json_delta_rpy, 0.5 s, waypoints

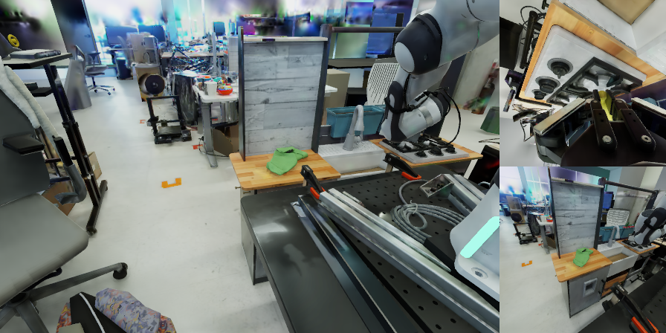R 669 -498 83, 33 -59 -74, 85 52 -4, 12. Camera -139 415 497, 85 -22 -49, -25 -97 0

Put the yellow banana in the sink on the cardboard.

{"arm": {"position": {"x": -61.3, "y": 57.8, "z": 35.8}, "rotation": {"roll": 13.7, "pitch": 5.3, "yaw": 11.1}, "grip": 0.00}}
